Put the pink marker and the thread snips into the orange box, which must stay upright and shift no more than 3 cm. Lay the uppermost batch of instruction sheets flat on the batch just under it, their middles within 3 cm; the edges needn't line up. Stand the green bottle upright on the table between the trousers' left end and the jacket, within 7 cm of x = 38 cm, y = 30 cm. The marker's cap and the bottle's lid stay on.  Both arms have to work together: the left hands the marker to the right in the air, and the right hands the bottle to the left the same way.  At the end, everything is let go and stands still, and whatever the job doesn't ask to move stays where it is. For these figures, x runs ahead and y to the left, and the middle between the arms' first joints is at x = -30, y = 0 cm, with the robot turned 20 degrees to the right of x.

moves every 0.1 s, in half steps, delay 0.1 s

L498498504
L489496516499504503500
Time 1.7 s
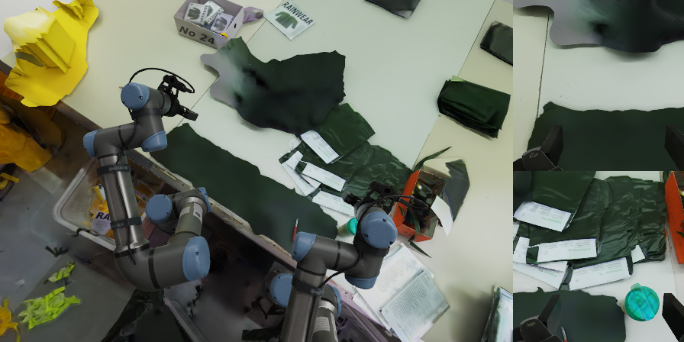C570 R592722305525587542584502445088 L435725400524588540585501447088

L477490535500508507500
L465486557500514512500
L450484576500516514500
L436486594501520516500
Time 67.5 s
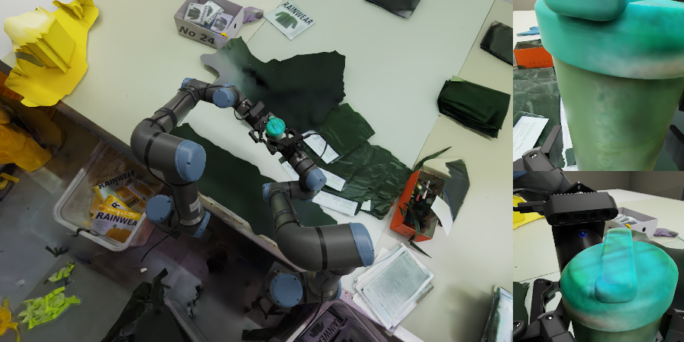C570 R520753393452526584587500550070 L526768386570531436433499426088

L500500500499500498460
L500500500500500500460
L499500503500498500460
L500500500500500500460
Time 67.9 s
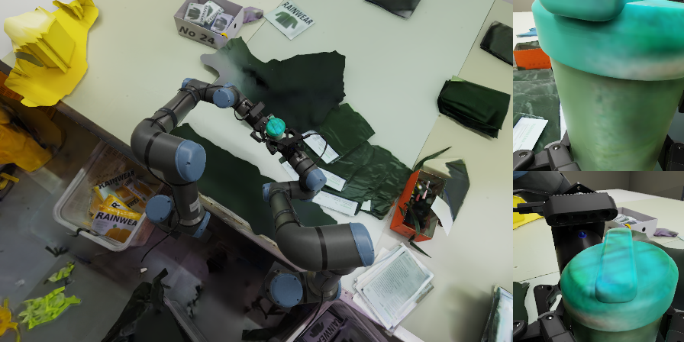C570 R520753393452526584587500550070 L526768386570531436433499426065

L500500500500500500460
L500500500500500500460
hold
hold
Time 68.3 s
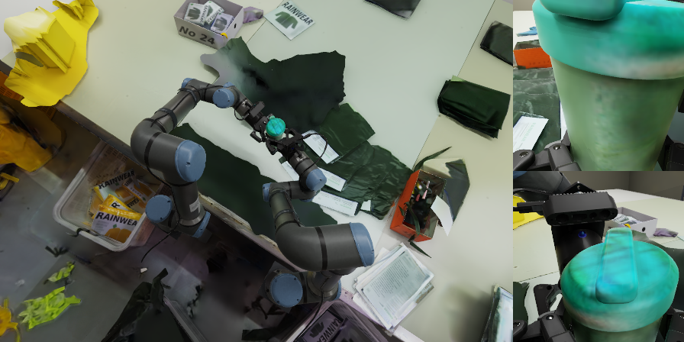C570 R520753393452526584587500550070 L526768386570531436433499426064

hold
hold
R500498500500498500519
R500498500500498500519
R500498500500500500519
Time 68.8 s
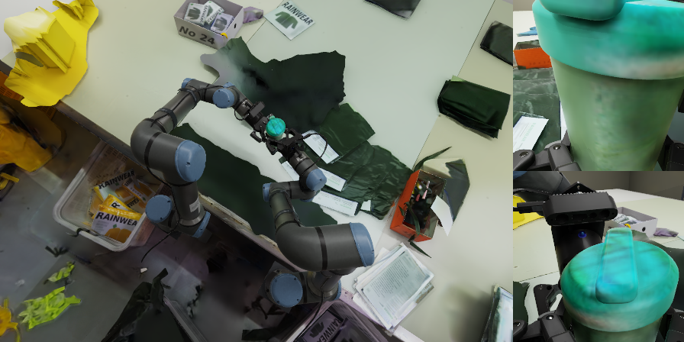C570 R520753393452526584587500550072 L526768386570531436433499426064

R501498502500502500514
L498498501
L498496501
L497494502
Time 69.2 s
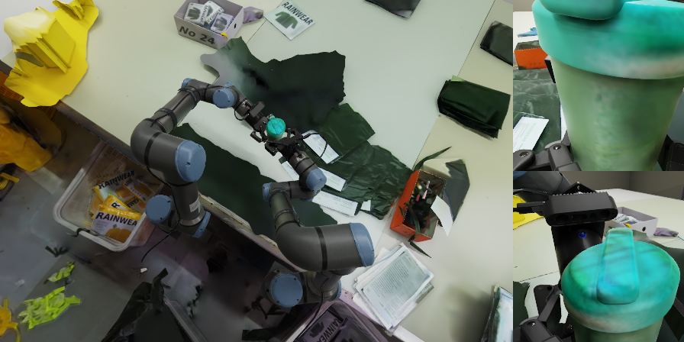C570 R520753393452526584587500550088 L526768386571531436433499426064

L497494502
L498494504
L498494504
L498494504
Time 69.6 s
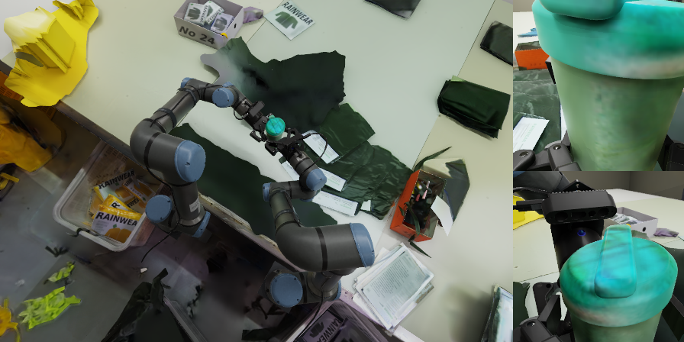C570 R520753393452526584587500550088 L525767386571531436433499426064

L497496502
L498496501
L497494502
L498494504
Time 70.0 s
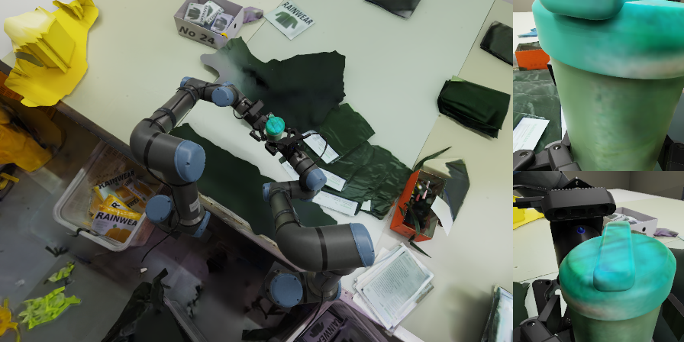C570 R520753393452526584587500550088 L525766387571531436433499426064

L498494504
hold
hold
hold
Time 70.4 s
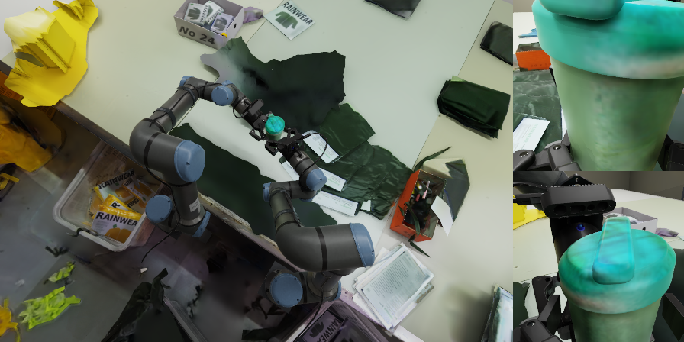C570 R520753393452526584587500550088 L525765387571531436433499426064

hold
L486508523
L447532585502496503490
L384568666503490505490
L312600728503486505490
L360574658501490502490
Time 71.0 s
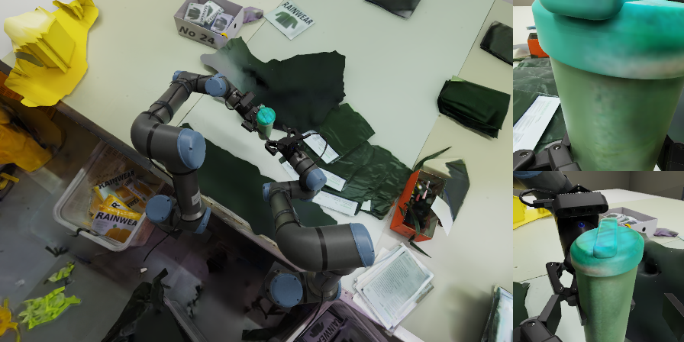C570 R520753393452526584587500550088 L516770401572533438435499424064

L320584654499490503490
L266600657498488501490
L291586637500490500490
L292584597498492497490
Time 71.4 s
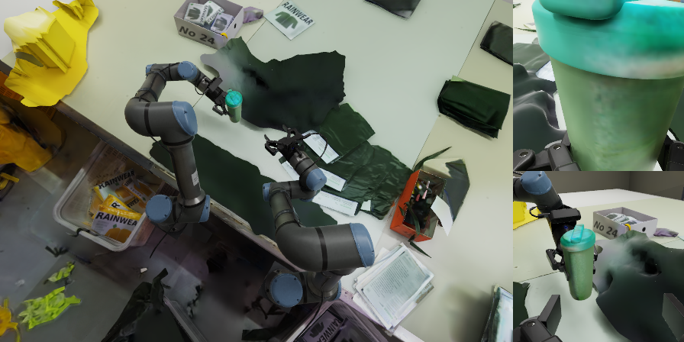C570 R520753393452526584587500550088 L474790438576534445442499419064

L278586574497492495490
L305576565498492497490
L357556532498494497490
L406536516
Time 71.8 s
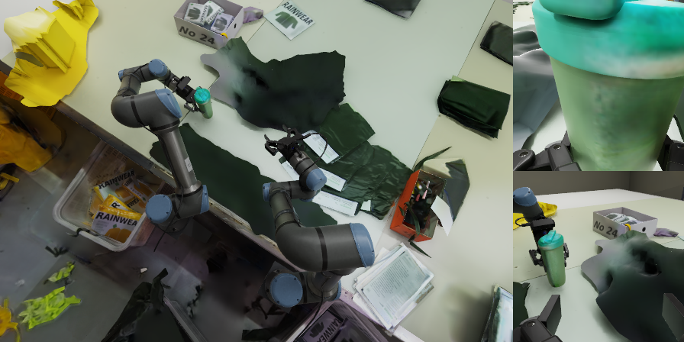C570 R520753393452526584587500550088 L439803451579532448446499416064

L421530514
L484510501
hold
hold
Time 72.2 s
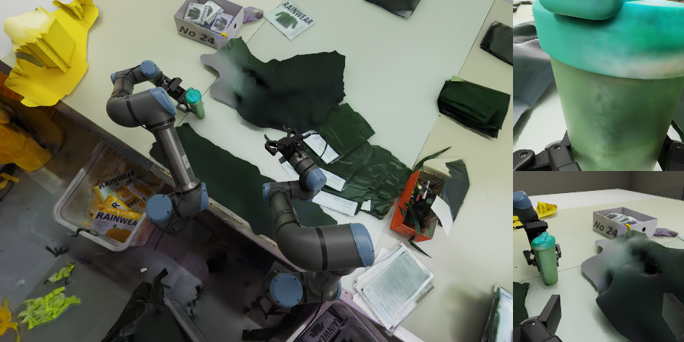C570 R520753393452526584587500550088 L428807453580531449447499415064

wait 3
L502504499
L502506499
L500506500
L500506500
L500506500
L500506500
